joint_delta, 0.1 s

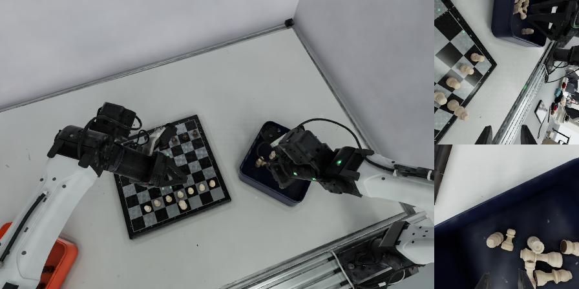R joints 30 85 42 -17 3 16, 297 -238 66, 46 21 -86, 26 -96 -10, 26. L joints -37 135 127 -72 48 -6, 318 11 162, -36 -66 -66, -42 -52 74, 25. Camera 127 -12 771, 36 -14 -92, -36 -93 0

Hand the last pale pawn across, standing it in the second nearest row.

R499516491532506508499 L500500500500500500501
